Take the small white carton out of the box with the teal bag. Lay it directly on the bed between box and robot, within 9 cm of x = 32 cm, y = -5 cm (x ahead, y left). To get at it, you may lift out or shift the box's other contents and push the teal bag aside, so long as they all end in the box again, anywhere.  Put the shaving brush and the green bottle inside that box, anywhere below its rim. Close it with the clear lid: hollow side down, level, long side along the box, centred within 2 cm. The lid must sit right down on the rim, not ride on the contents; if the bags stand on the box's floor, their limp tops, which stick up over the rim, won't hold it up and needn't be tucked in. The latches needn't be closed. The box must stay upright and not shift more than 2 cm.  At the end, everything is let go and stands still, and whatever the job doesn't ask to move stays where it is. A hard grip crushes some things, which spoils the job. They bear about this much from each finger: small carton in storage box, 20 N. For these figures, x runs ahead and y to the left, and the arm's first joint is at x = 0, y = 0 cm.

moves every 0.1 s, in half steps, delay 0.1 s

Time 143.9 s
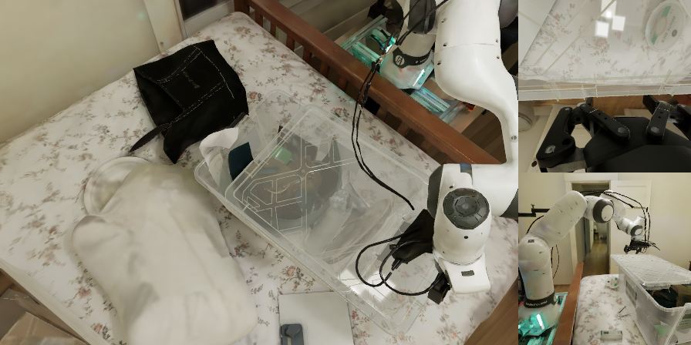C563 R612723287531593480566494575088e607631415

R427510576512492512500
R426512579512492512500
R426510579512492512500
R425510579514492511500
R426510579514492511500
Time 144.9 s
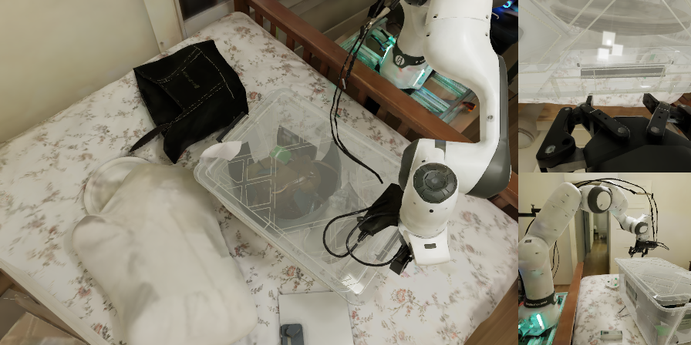C563 R594723303522597487567495574088e604623423

R466508545506492504500
R469508541505492502500
R471508538505492502500
R474508534505492502500
R477508531505492502500
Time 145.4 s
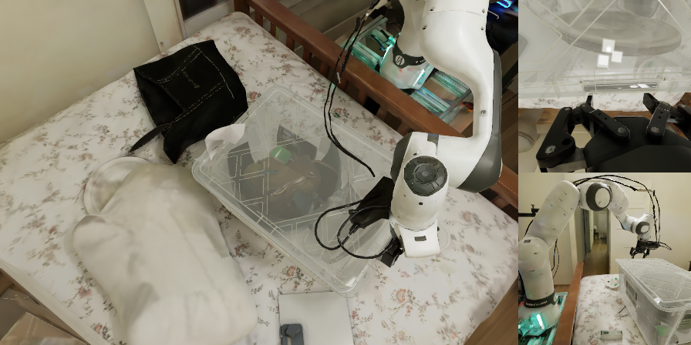C563 R589723307521597488567495574088e603621425

R479508530504492500500
R477510531504492500500
R475510532504492500500
R475510532504492500500
R477510531504492500500
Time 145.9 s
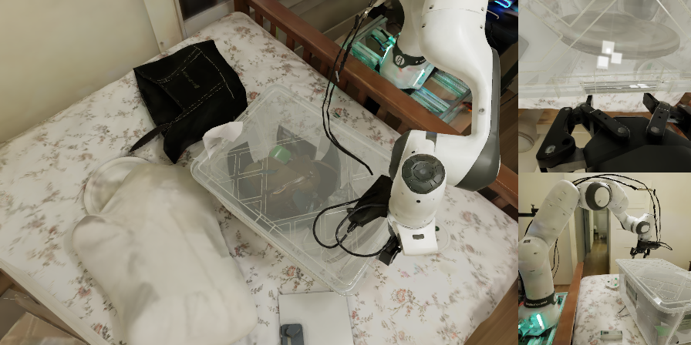C563 R588723308521597488566495575088e603621426

R479512530504492500500
R480512527504492500500
R481512526504492500500
R481512526504492500500
R481512526504492500500
R481512526504492500500
R486510522504492500500
R488508517504492500500
R498504505504492500500
R508498494504492500500
R516478488504492500500
R524458485504492500500
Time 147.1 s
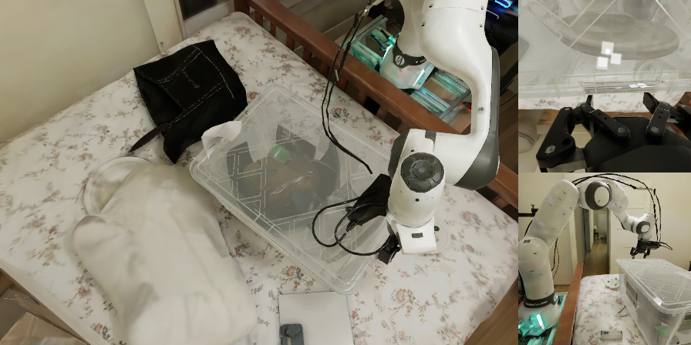C563 R588723309521597489566495575088e603620426

R526422485503494501500
R524394491
R523374498
R524366504
R525372506
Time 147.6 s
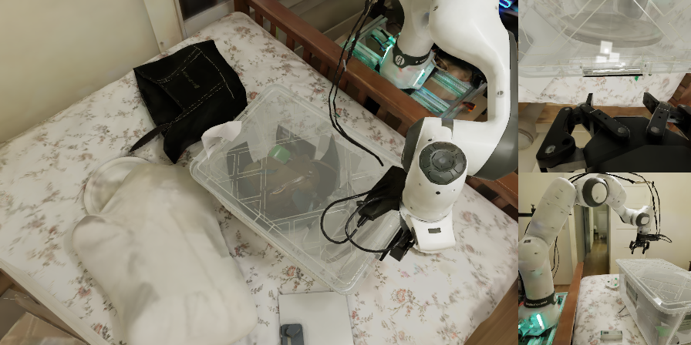C563 R591706308520597490566495575088e606616429

R525380506
R523408502
R521432497
R517462494500496496500
R515482491502496495500
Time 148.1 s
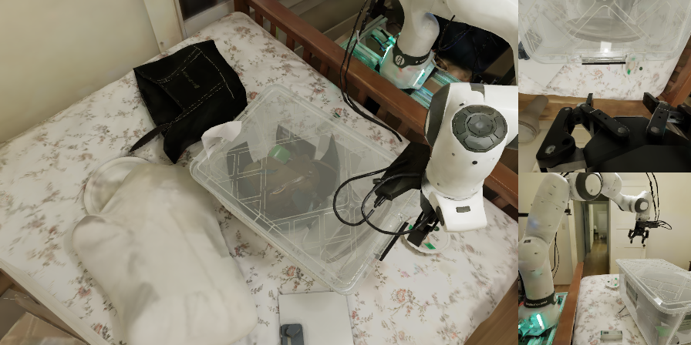C563 R592690311519598490566495575088e608612433

R513492490502496495500
R513494490502496495500
R514494487500496496500
R513492485500496496500
R511494486
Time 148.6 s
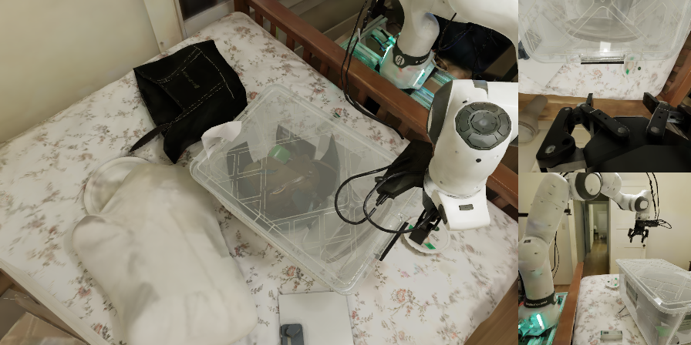C563 R593689311519598491565495576088e609612433

R506498489
R500502491
R497504495
R497502499
hold
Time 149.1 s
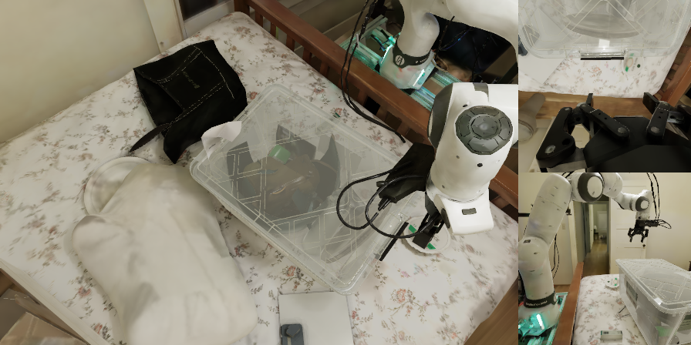C563 R594688309521597491564493576088e608613432

hold
hold
hold
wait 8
R499502503
R499502503
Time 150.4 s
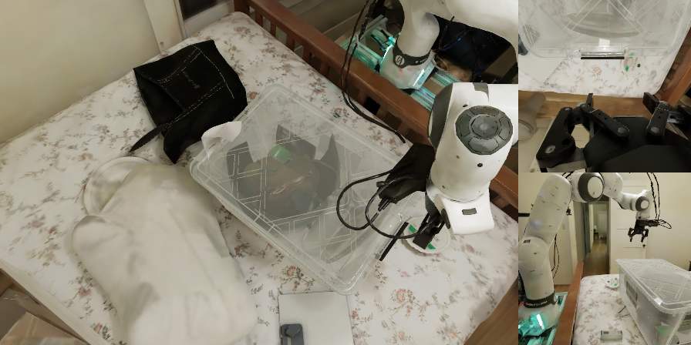C563 R594688309521597491564494577088e608613432

R499504503
hold
hold
hold
hold
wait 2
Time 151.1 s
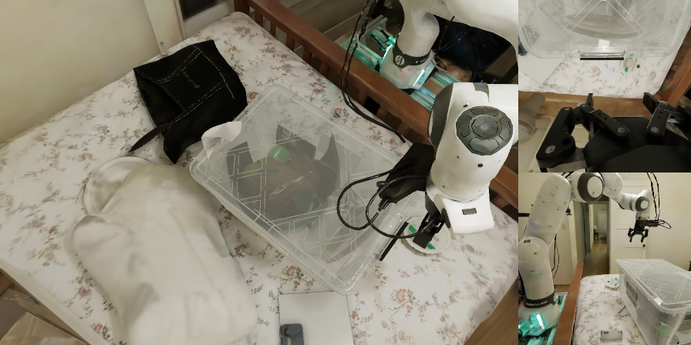C563 R594688310521597491564493577088e608613432

hold
hold
hold
hold
hold
